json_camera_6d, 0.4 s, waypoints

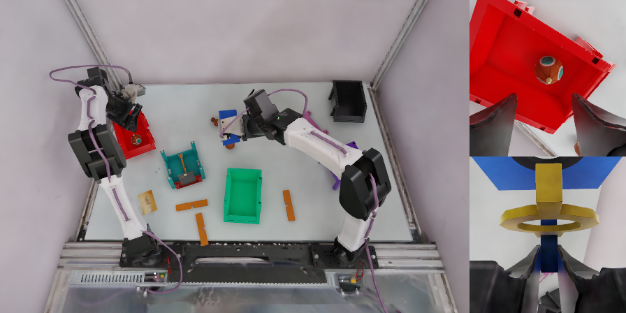R 61 -108 958, -38 -9 92, -12 -98 -14, 16. L -398 -119 1069, 24 19 95, 82 49 -30, 56. Camera 968, -3 -50 -87
{"right": {"position": [0.061, -0.108, 0.958], "rotation": [-0.919, 0.162, -0.360, -0.118, -0.983, -0.142], "gripper": 0.016}, "left": {"position": [-0.398, -0.119, 1.069], "rotation": [0.522, -0.852, 0.040, 0.819, 0.488, -0.303], "gripper": 0.056}}

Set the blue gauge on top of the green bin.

{"right": {"position": [0.051, -0.056, 0.902], "rotation": [-0.673, 0.731, -0.115, -0.723, -0.683, -0.106], "gripper": 0.000}, "left": {"position": [-0.398, -0.119, 1.069], "rotation": [0.523, -0.852, 0.041, 0.818, 0.488, -0.303], "gripper": 0.056}}
